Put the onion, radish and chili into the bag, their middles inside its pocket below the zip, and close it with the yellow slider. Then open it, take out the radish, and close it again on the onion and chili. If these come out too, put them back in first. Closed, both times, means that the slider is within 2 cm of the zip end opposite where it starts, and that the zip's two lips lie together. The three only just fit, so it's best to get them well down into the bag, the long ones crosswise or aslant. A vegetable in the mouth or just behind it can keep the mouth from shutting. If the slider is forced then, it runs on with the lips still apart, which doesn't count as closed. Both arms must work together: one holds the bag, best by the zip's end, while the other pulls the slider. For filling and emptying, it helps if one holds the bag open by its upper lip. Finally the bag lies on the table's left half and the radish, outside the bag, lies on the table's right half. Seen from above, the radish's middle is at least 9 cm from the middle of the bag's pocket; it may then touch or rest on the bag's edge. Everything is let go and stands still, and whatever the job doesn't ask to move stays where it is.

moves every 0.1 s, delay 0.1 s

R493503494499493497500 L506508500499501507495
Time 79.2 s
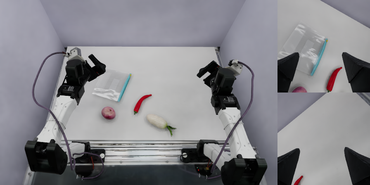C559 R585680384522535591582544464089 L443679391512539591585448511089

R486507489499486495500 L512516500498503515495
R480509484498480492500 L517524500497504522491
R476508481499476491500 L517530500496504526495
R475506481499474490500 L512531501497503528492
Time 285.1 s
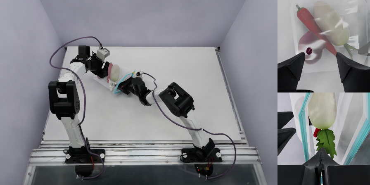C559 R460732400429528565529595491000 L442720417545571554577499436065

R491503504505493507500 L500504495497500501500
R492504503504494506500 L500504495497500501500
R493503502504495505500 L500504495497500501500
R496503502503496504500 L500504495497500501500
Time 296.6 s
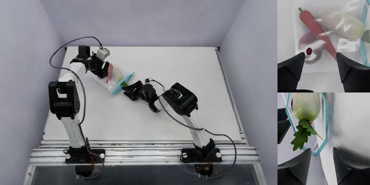C559 R473736393426525563519597484045 L442720417546571553577499436065

R495482502504500505500 L500504496497499501500
R495483502504500505500 L500504496497499501500
R495483501505500504500 L500504496497499501500
R495485501504499504500 L500504496497499501500
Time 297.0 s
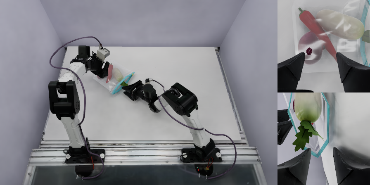C559 R473735393427523564517597485045 L442720417546571553577499436065

R496488501504499502500 L500504496497499501500
R497491502 L499504496497499501500
R497493501 L499504496497499501500
R498494501 L500504496497499501500
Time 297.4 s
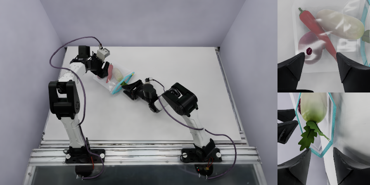C559 R472734394426520565515598486045 L442720417546571553577499436065

R498495501 L500504496497499501500
R498496500 L500504496497499501500
R499496500 L500504496497499501500
R499497500 L500504496497499501500
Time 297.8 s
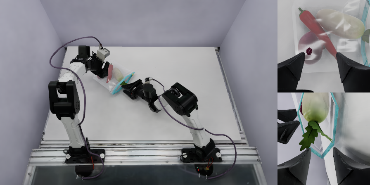C559 R472733394426520565515598487045 L442720417546571553577499436065

L499504496497499501500
L500504496497499501500
L500504496497499501500
R498499494500501500500 L500504496497499501500
R496500489500502500500 L499504496497499501500
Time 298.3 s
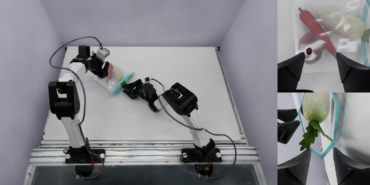C559 R472733394426519565515598488045 L442720417546571553577499436065

R501498481 L500504496497499501500
R507497475 L500504496497499501500
R520495471499500501500 L500504496497499501500
R529490474500500501500 L499504496497499501500
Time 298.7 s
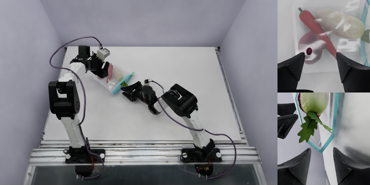C559 R472733389426520564516598488045 L442720417546571553577499436065

R536488482500496502500 L500504496497499501500
R538487488501493503500 L500504496497499501500
R542489501501488503500 L500504496497499501500
R545493507501485503500 L500504496497499501500
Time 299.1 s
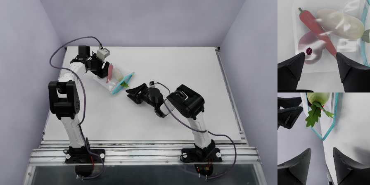C559 R481729385424519562515598488045 L442720417546571553577499436065

R531498501500485501500 L500504496497499501500
R528498498500482501500 L500504495497499501500
R526497497500480501500 L500504495497499501500
R519497495500482501500 L500504495497499501500
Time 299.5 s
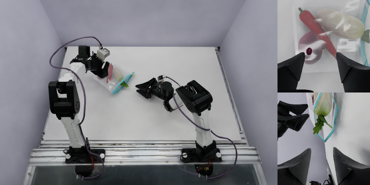C559 R494727391418516555513599491045 L442720417546571553577499436065

R521498505499484501500 L502504494497497501500
R519502508498485501500 L504504493497496501500
R511506513497485500500 L506504490497494501500
R505514517495488499500 L509504488497492501500
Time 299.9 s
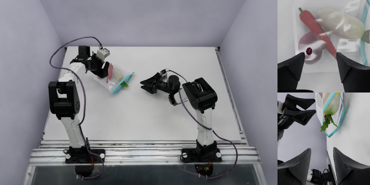C559 R500721396412510546510599499045 L442720417545571554577499437065

R500525520492492497500 L511504486496490501500
R495530517490494497500 L513503485496490501500
R494530513489496497500 L511503487496491501500
R497527506490497497500 L511503486496490500500
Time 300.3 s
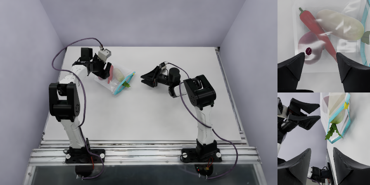C559 R499720405408508539509600502045 L445720414541571557582499443065

R500526500490498497500 L512503485496489500500
R502524496491499497500 L513503484496489500500
R502523496492499498500 L513503485496490500500
R502522497492499498500 L511503486496491500500
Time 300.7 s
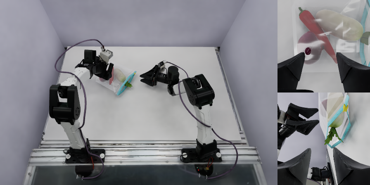C559 R499721406408509538510599501045 L448720412536571560586499450065

R502522497492499498500 L510503487496491500500
R502520497493499498500 L510503487496491500500
R502514498495500498500 L511502486496491500500
R501505499 L509502487496493499500
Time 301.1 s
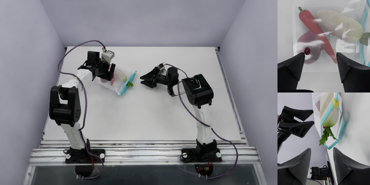C559 R499726405408513537512599494045 L450720411531572562590499456065

L507502488497495499500
L505502490497497499500
L504502491497498499500
R500498500 L504502491496499499500
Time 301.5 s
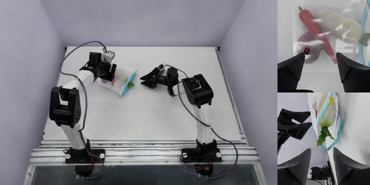C559 R499727405408514537512599493045 L451720410529572564591499459065

L505502491496499500500
L504502491497499500500
L504502491497499500500
L504502491496499499500
L504502491496499499500
L504502491497499499500
L504502491497499499500
L504502491497499499500
L504502491496499499500
R488498505500501501505 L504502491496499500500
R476498509500501501505 L504502491496499500500
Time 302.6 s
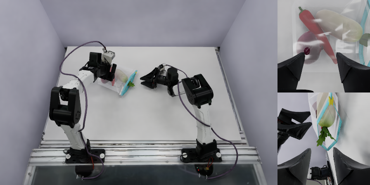C559 R499727405408514537513599494046 L451720410529572564591499460065

R466498514 L504502491496499499500
R460500516499502500500 L504502491496500499500
R461508514496501500500 L504502491496500499500
R466514513494501499500 L504502491496499499500
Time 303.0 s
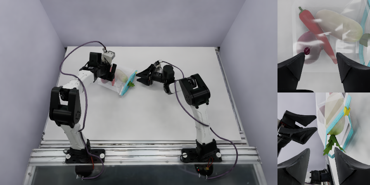C559 R490723409408511537511599500050 L451720410529572564591499460065

R472515513494501499500 L504502491496500499500
R476515512494500499500 L504502491496500499500
R477513509494499499500 L504502491496500499500
R477512507495498499500 L504502491496500499500
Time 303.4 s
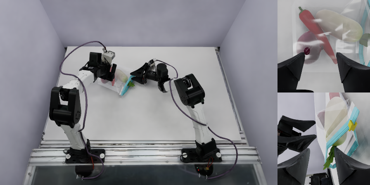C559 R483724412408511536511599499050 L451720410529572564591499460065

R478512504495497499500 L504502491497500499500
R479513502495496499500 L504502491496499499500
R480514501495496499500 L504502491496500499500
R480513500495496499500 L504502491496500499500
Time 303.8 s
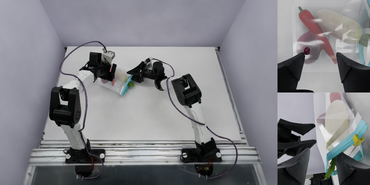C559 R479725414407512535512599498050 L451720410529572564592499460065

R484510498496496499500 L504502491497500500500
R484509496496496500500 L504502491497500500500
R484508495497495500500 L504502491497500500500
R483508495497495500500 L504502491497500500500
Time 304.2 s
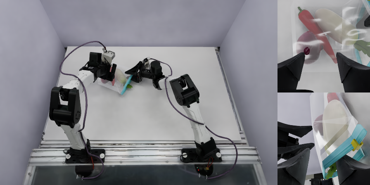C559 R476726415406513533513599497050 L451720410529572564592499460065

R483507494497495500500 L504502491497500500500
R482506493498494500500 L504502491497500500500
R483506493498495500500 L504502491497500500500
R485506494498495501500 L504502491497500500500
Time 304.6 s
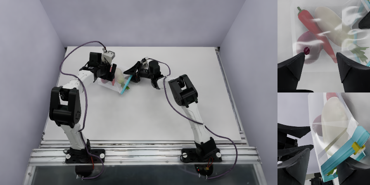C559 R473727415406514531513599496050 L451720410529572564592499460065

R488505493499496501500 L504502491497500500500
R490505494499496501500 L504502491497500500500
R491505494499497500500 L504502491497500500500
R491504495499497500500 L504502491497500500500
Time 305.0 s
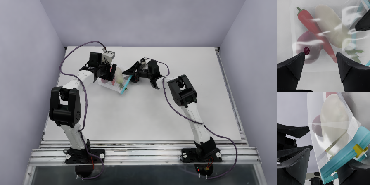C559 R472727415405514530513599496050 L451720410529572564592499460065

R491505495499497500500 L504502491497500500500
R492504495499497500500 L504502491497500500500
R494504495 L504502491497500500500
R497503496 L504502491497500499500
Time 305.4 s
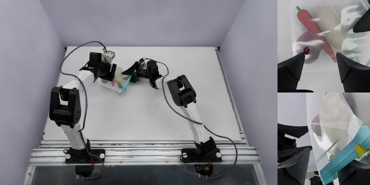C559 R470727414405513528513599496050 L451720410529572564592499460065

R497502497 L504502491497500500500
R498502498 L504502491497500500500
R498502499 L504502491497500500500
R499502499 L504502491497500500500
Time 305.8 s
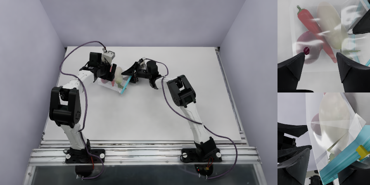C559 R470727414405513527513599496050 L451720410529572564592499460065

R499502500 L504502491497500499500
R499502500 L504502491497500500500
L504502491497500500500
L504502491497500500500
L504502491497500499500
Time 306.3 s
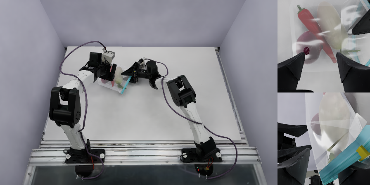C559 R470728413405514526513599496050 L451720410529572564592499460065

L504502491497500499500
L504502491497500500500
L504502491497500500500
L504502491497500499500
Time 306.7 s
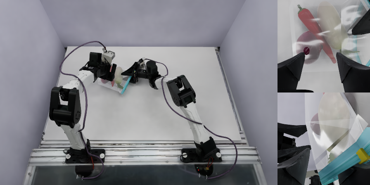C559 R470728413405514526513599496050 L451720410529572564592499460065

L504502491497500500500
R501501494500498500500 L504502491497500499500
R501500488500496500500 L504502491497500499500
R500500483500495500500 L504502491497500500500
R499500478500493500500 L504502491497500500500
R498499475500493500500 L504502491497500499500
R497495476501493501500 L505502491497500499500
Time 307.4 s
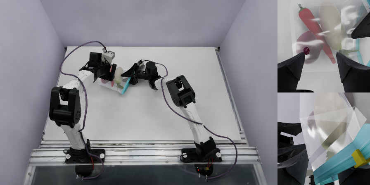C559 R469729411404515524514599494050 L451720410528572564592499460065

R497491478502493501500 L505502491497500499500
R497491480502493501500 L505502491497500499500
R498491482501494500500 L505502491497500499500
R497491483501494500500 L505502491497500499500
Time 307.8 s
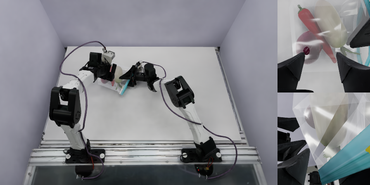C559 R466730406403514520513599495050 L451720410528572564592499460065

R498491485501495500500 L505502491497500499500
R497491485501495500500 L505502491497500499500
R495491484501495500500 L505502491497500499500
R492491484501495500500 L505502491497500499500
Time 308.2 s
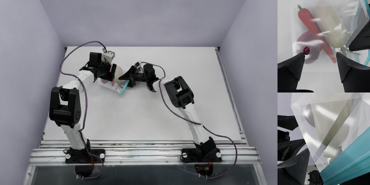C559 R465730406403514520513599495050 L450720410528572564592499461065

R491491483501495500500 L505502491497500499500
R491491483501495500500 L505502491497500499500
R491490483501495500500 L505502491497500499500
R491490483501495500500 L505502491497500499500
R491490484501495500500 L505502491497500499500
R491490483501495500500 L505502491497501499500
R491490483501495500500 L505502491497501499500
R492491484501495500500 L505502491497501499500
R494493486501495500500 L506502492497501499500
R498495490500496500495 L506502492497501499500
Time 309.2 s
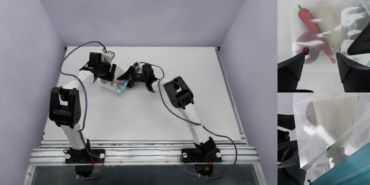C559 R463729404403514519514599496050 L450720410528572563592499461065

R499495491500496501495 L506502493
R499495492501496501500 L506502493
R500497493501496501500 L506502494
R499498494501496501500 L506502494
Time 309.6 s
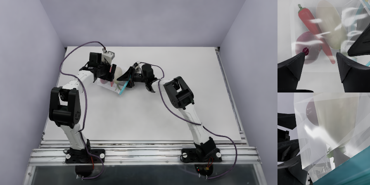C559 R463728403403515519514599496046 L450720409528572563592499461065

R500498495500497501500 L506502494
R500497495500497501500 L506502494
R499497496 L506502494
R500498497 L506502494
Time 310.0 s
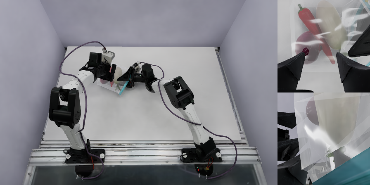C559 R463728403403515518514599496046 L450720409527573563592499461065

R500498498 L506502494
R500498498 L507502495
R499498499 L507502495
R499498499 L507502495
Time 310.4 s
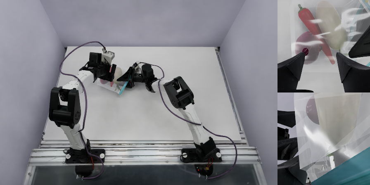C559 R463728402402514516514599496046 L450720409527573563592499461065

R500498499 L507502495
L507502495
L506502495
L506502495
L507502495
L507502495
L507502495
L506502495
R499499499504501500500 L507502495
R499499498507503499500 L507502495
R499499497510504499500 L506502495
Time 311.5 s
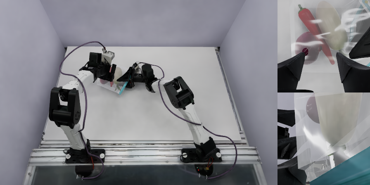C559 R464728401402514516514599497046 L450720409527573563592499461065

R498499498512506498500 L506502495
R496500500513507498500 L507503496
R499501506511509498500 L506502497
R503500518510512498500 L507502497
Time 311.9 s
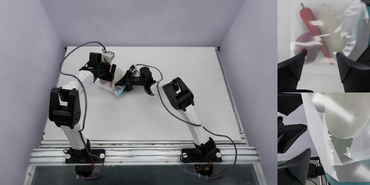C559 R460728392402515510515599504046 L450720409527573563592499462065

R506496525510513499500 L508502497
R506494527508514500500 L508502497
R506494527508514500500 L508502497
R506493528507513500500 L508502497
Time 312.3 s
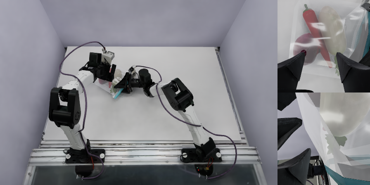C559 R460729391402515511516599506046 L450720409527573563592499462065

R507493529507513500500 L508502497
R507493529507512501500 L508502497
R507493529507513501500 L508502497
R507493529506512501500 L508502497
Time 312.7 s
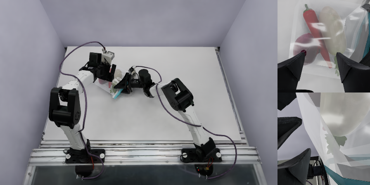C559 R460729391402515512516598507046 L450720409527573563592499462065

R507493528506512500500 L508502497
R507494526505511500500 L508502497
R506494524504510500500 L508502497
R506495521503509500500 L508502497
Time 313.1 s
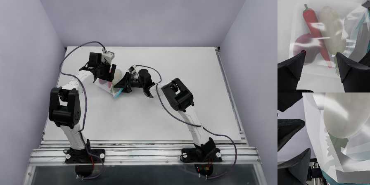C559 R459728392402514516516598511046 L450720409527573563592499462065

R505498516501507500500 L507502497
R504498513501505500500 L507502497
R504498510501503500500 L507502497
R504497507 L507502497
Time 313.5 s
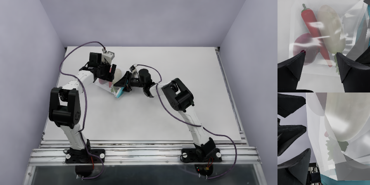C559 R460728395403515520517598511046 L450720409527573563592499462065

R502498503 L507502497
L506502497
R497500496 L506502497
R497501496 L506502497
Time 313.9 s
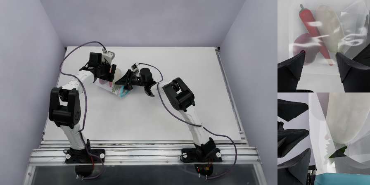C559 R461727397404514523517598512046 L450720409527573563592499461065

R497501496 L506502497
R498502496 L506502496
R499503496 L506502497
R500504497 L505502497
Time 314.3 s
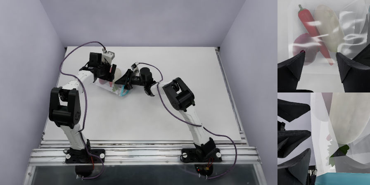C559 R461727398404513523517598512046 L450720409527573563592499461065

R500504497 L505502497
R500504497 L505502497
R503504498498501500500 L505502497
R507503499497502500500 L505502497
R511503500496504500500 L505502497
R514503499496505500500 L505502497
R516504499496505501500 L505502497
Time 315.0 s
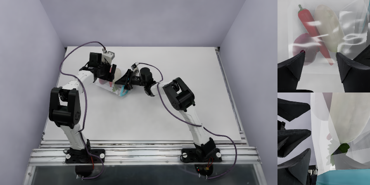C559 R462726397404514523517598511046 L450720409527573563592499461065

R517504501496506501500 L505502497
R517505503496506501500 L505502497
R515506502496506500500 L505502497
R514504503497505500500 L505502497
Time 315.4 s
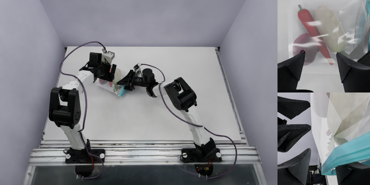C559 R465726397404513525516598509046 L450720409527573563592499461065

R514505501497505500500 L505502497
R514506501496505500500 L505502497
R512507501496505500500 L505502497
R509508501496504500500 L505502497
